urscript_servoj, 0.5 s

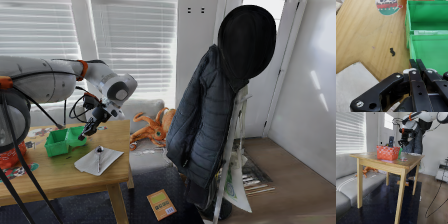R joints -7 37 -14 -68 40 71 45, 613 -18 70, -31 65 -69, 90 44 0, 5. Camera 0 -419 463, 92 2 -39, 3 -100 1
servoj([-0.1233, 0.6467, -0.2475, -1.1921, 0.6935, 1.2434, 0.7843])
rq_move(242)

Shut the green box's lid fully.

servoj([0.0885, 0.4681, -0.3131, -1.3042, 0.3778, 1.4899, 0.7411])
rq_move(255)
